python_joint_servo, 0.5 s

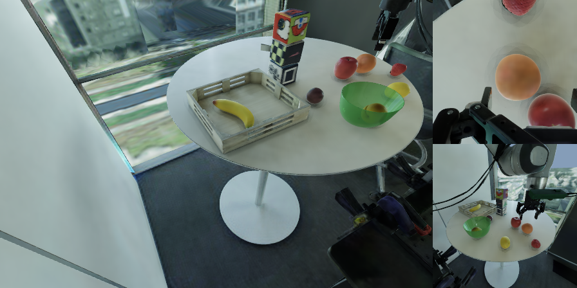R joints -21 29 -6 -98 3 127 -68, 600 -293 110, -2 -2 -100, -66 75 -1, 88. Camera 162 535 449, 63 -26 -73, -45 -89 -7
arm.servo_j([-0.364, 0.504, -0.098, -1.715, 0.048, 2.220, -1.178])
arm.gripper.move(0.088)

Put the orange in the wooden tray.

arm.servo_j([-0.379, 0.542, -0.093, -1.669, 0.085, 2.214, -1.225])
